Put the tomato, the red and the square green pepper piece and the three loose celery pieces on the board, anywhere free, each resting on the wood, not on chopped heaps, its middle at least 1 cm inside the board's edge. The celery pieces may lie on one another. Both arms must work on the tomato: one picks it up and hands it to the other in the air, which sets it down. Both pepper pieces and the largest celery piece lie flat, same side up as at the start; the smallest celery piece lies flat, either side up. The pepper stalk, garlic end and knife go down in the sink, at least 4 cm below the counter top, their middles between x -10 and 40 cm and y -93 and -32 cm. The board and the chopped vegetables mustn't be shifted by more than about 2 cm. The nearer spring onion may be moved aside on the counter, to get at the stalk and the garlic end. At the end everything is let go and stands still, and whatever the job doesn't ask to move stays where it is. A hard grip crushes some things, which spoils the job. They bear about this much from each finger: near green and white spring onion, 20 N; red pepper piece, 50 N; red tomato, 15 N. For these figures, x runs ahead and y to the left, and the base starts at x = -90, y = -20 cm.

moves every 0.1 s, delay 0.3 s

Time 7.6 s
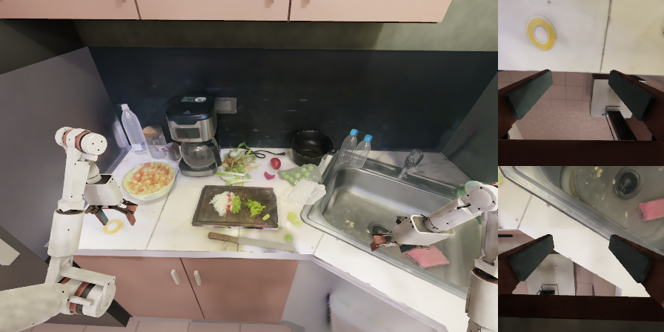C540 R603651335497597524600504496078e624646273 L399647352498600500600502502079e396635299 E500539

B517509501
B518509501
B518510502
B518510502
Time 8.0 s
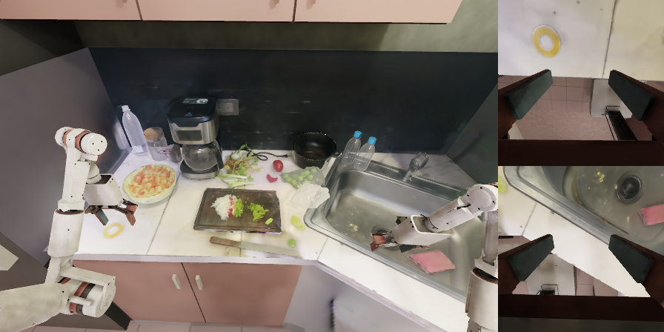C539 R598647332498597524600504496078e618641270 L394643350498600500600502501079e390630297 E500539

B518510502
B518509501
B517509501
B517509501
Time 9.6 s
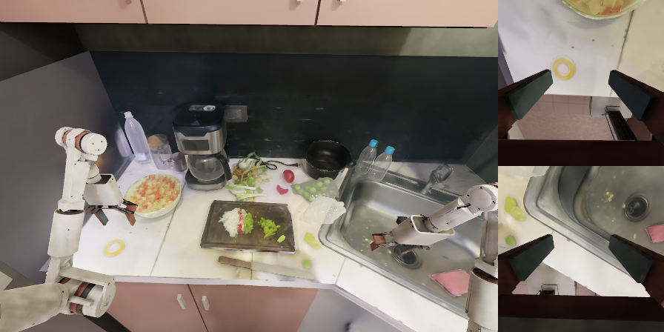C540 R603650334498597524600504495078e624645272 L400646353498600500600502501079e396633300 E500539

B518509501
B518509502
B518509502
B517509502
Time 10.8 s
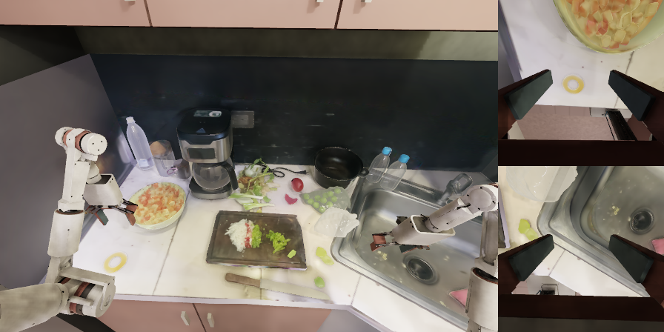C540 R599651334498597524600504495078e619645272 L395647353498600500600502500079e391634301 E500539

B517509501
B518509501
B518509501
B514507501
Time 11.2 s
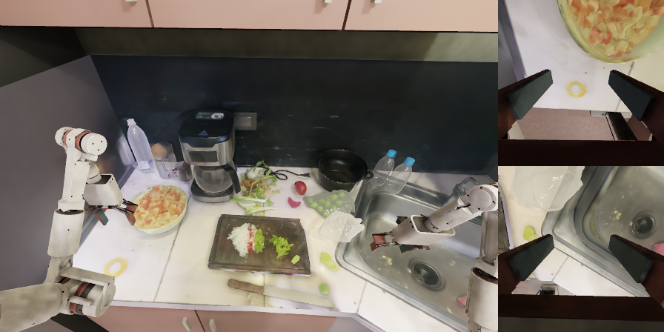C539 R605649330498597524600504495078e626643268 L402645349498600500600502500079e398632297 E500539

B509505501
B504503501
hold
hold
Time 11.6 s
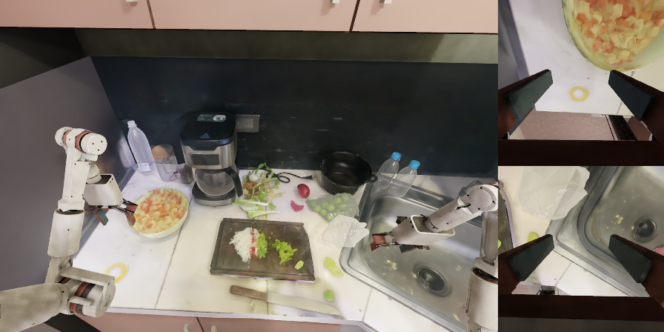C540 R602650333498597524600504494078e622645271 L399646353498600500600502500079e394634301 E500539

hold
R500494500500500500460
R500488500500500500460
R500492502500500500466
R500498501500500500485
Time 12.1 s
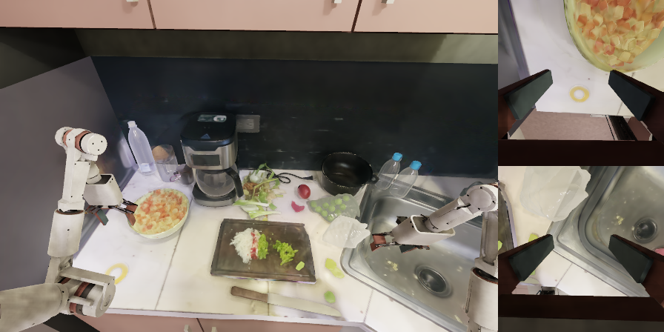C540 R602650332498597524600504494073e622645271 L399646353498600500600502500079e395634300 E500539

hold
hold
hold
R491503501500497500500e495501501
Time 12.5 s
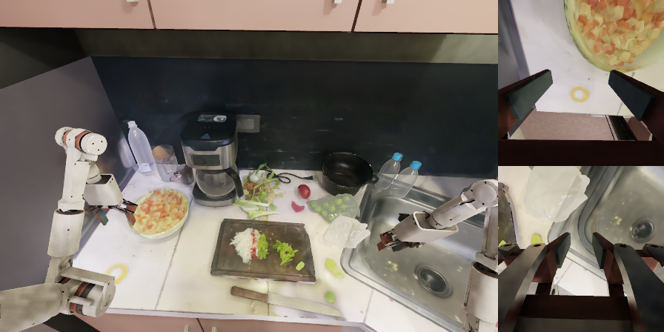C540 R602647333498597524600503494034e622644274 L399646353498600500600502500079e395634300 E500539

R468509500497488500500e483503505
R439514498494477500500e467504512
R415517495493468500500e453504516
R398516487493461500500e443502516
R390512478494456498500e436498516
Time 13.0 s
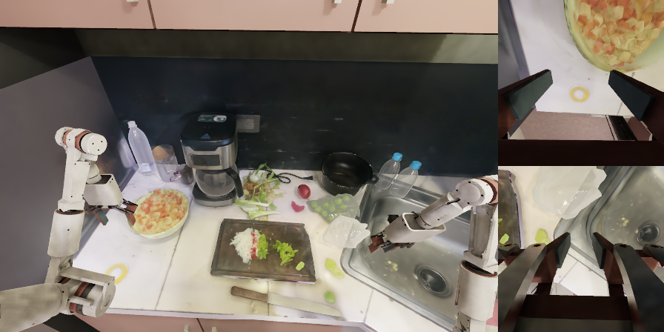C540 R593650333495598520600503507034e617644276 L399646353498600500600502500079e395634300 E500539

R391508470495454496500e433494514
R400504464497455495500e436490511
R414501462499458495500e443488507
R431499464501465495500e451488504
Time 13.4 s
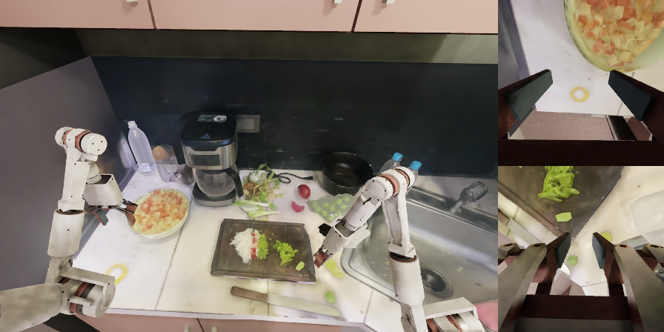C540 R549657326490599505577505563034e593644283 L399646353498600500600502500079e395634300 E500539

R451498471502474495500e462489502
R472499483501484497500e478493501
R489499494500494499500e491497501
R498500499
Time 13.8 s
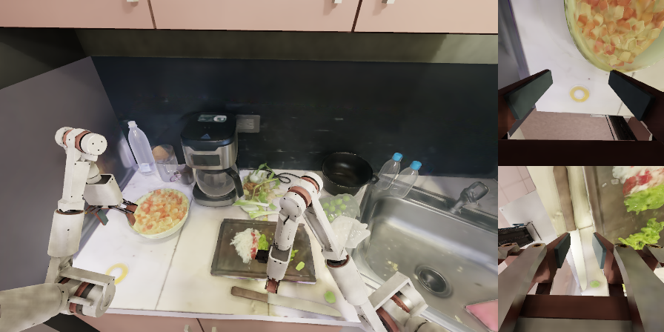C540 R515657311498600499530501596034e571640286 L399646353498600500600502500079e394634300 E500539

hold
hold
hold
R500514501500499500500e507506495
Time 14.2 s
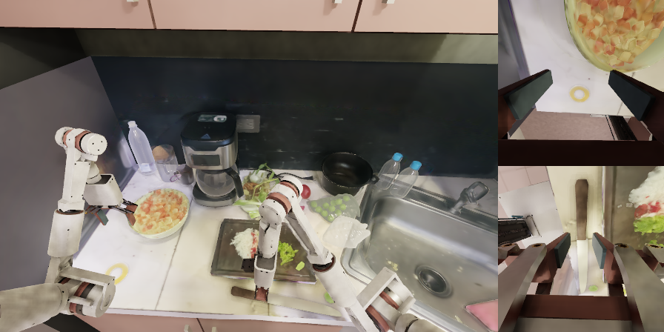C540 R510657309499600500520500598034e567639286 L399646353498600500600502500079e394634300 E500539

R499542500500496500500e520516485
R501548498500495499500e523517483
R504525497e512509491
R502506499
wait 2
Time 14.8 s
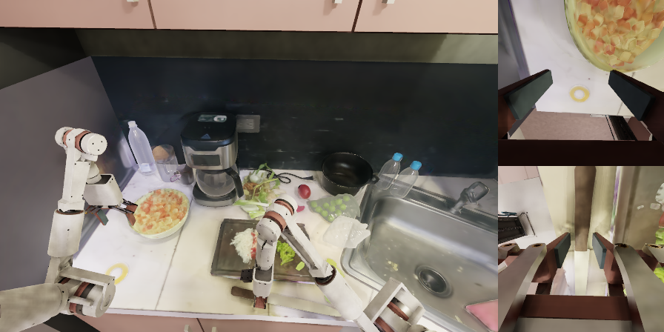C540 R509671309500600500515500599034e572643282 L399646353498600500600502500079e394634300 E500539

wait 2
R500502500
R500502500
R500502500
R500502500
R500502500
R500502500e506499505
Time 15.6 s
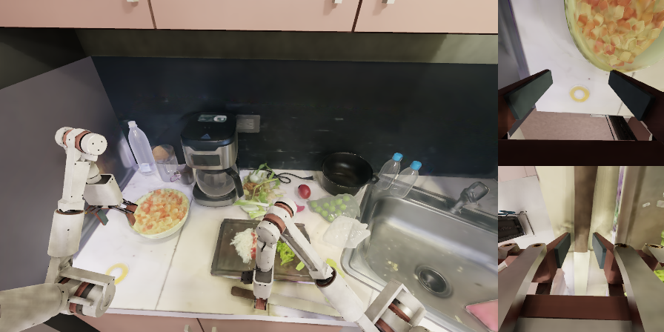C540 R509672309500600500515500599034e572644282 L399646353498600500600502500079e394634300 E500539

R500500500
R500500500
R500500499
R500499500
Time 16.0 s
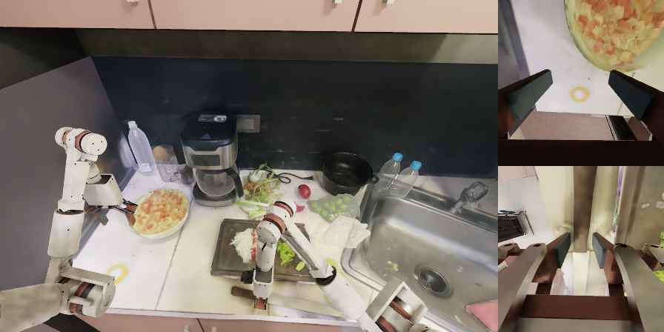C540 R509672309500600500515500599034e573643282 L399646353498600500600502500079e394634300 E500539

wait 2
R500500500500500500476
R500500500500500500476
R500500500500500500484
R500500500500500500488
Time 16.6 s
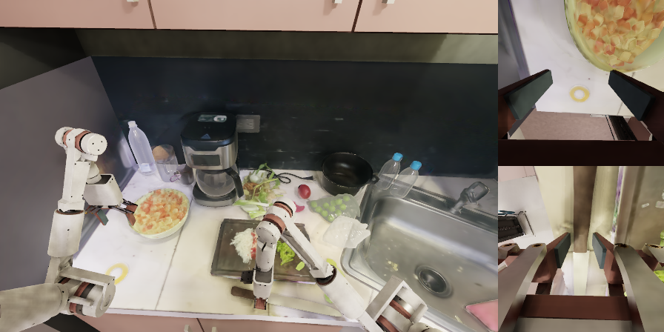C540 R509672309500600500515500599030e574643283 L399646353498600500600502500079e394634300 E500539

R500500500500500500488
R500500500500500500488
R501488501
R501476500
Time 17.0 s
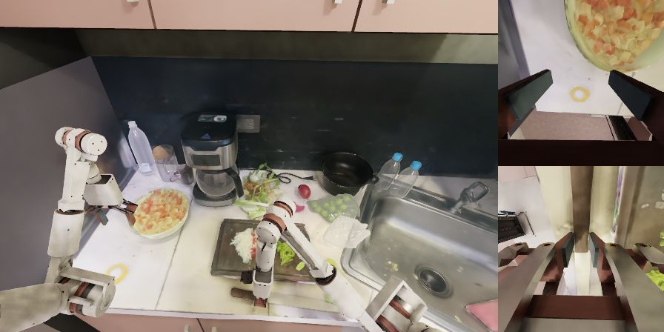C540 R509672309500600500515500599023e573643283 L399646353498600500600502500079e394634300 E500539

R508468504503505505490
R517464507506511509490
R526468509506513510490
R530473511506513510490
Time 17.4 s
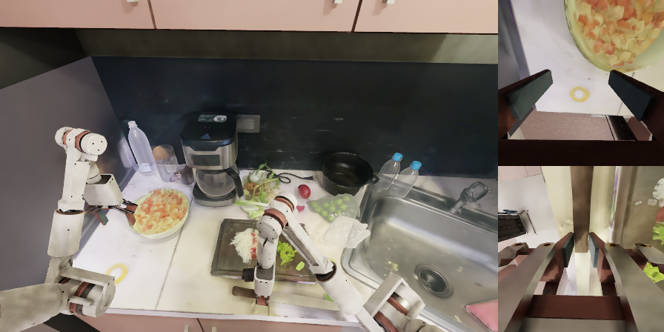C540 R510666309499600501517500599023e573642284 L399646353498600500600502500079e394634300 E500539

R533476512505513509490e525503503
R534477512505511508490e525501504
R536477512503506504490
R535477511
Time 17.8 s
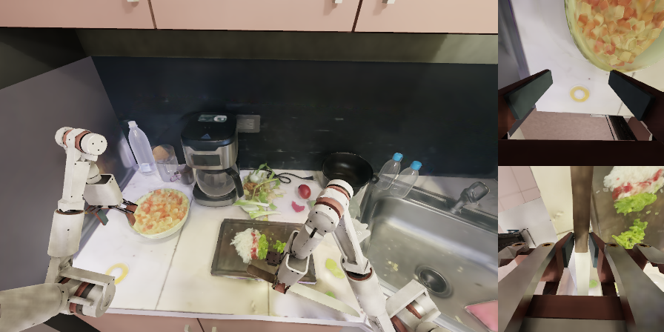C540 R521652312485598512536494593023e579643285 L399646353498600500600502500079e394634300 E500539

R519486508
R504496503
hold
hold
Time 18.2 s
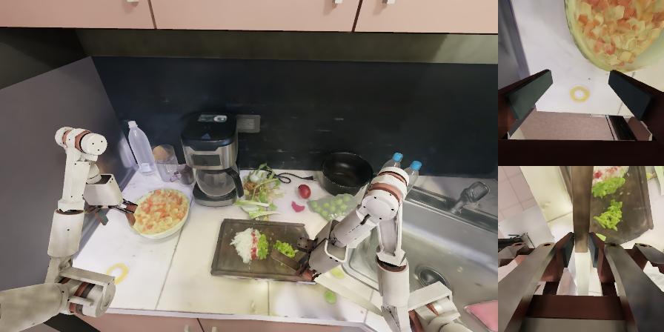C540 R536643316481597516544494590023e586641288 L399646353498600500600502500079e395634300 E500539

R503501503e503500501
R512504511500500498490e510499502
R525508521499500496490e518498504
R539511531497500495490e528497505
R553512538496501494490e536495506
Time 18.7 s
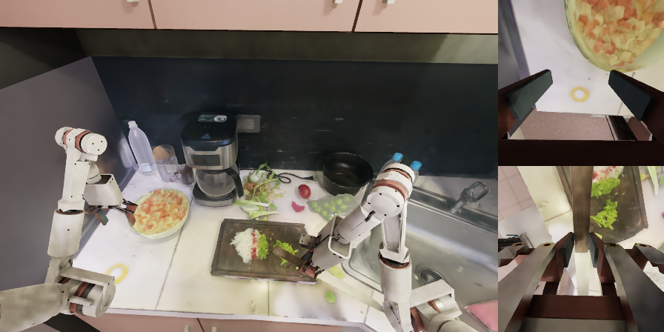C540 R537642318482597516543493590023e589641289 L399646353498600500600502500079e395634300 E500539

R565512542496501494490e542493505
R576511543496501494490e547491504
R586510541496502494490e551488502
R595507537496502495490e553486499
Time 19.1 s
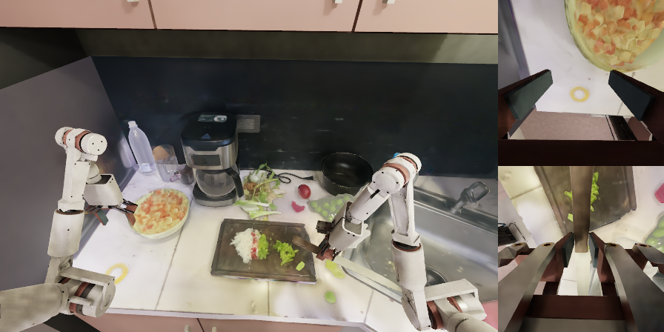C540 R556647331489599511541494591023e601639290 L399646353498600500600502500079e395634300 E500539

R601503530496502496490e553483497
R603499523497502497490e552481494
R601496515497502498490e549480492
R596494508498502499490e544480491
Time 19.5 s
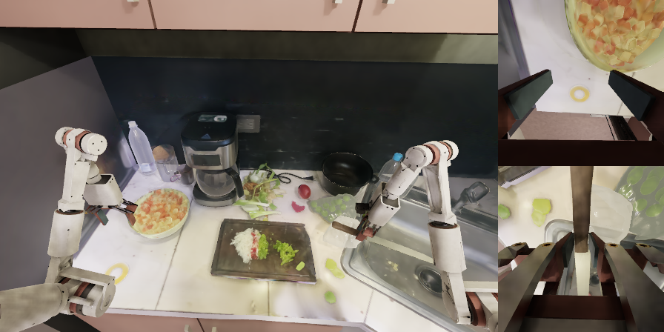C540 R595651348497600505541496591023e622634291 L399646353498600500600502500079e395634300 E500539

R588492502499501499490e539481489
R576491496e534482490
R562491494e527484491
R545493494499501500490e519488494
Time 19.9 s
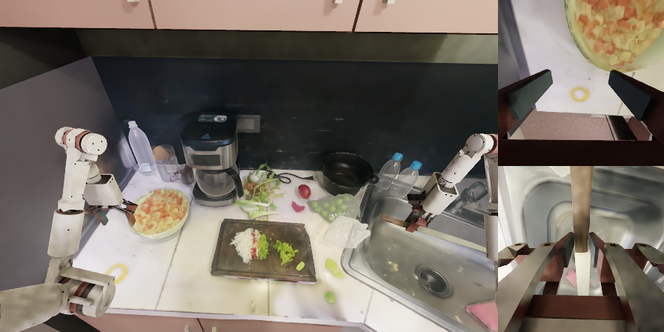C540 R637650353500600501542499591023e642626287 L399646353498600500600502500079e395634300 E500539

R525496496e511492497
R509498499e504497499
hold
hold
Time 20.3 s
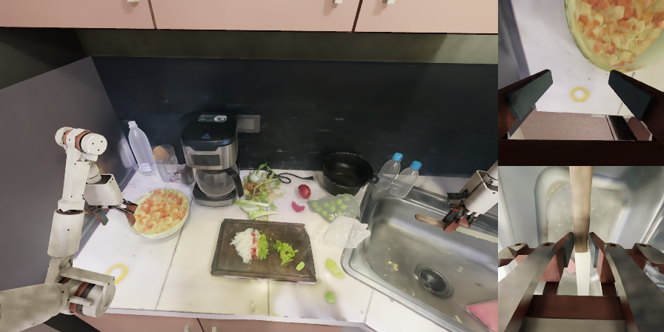C540 R661647350501600500542500591023e652620283 L399646353498600500600502500079e395634300 E500539

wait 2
R500507502e500502498
R500525506e499507493
R501547509500499500490e497513487
R500566508e496518481
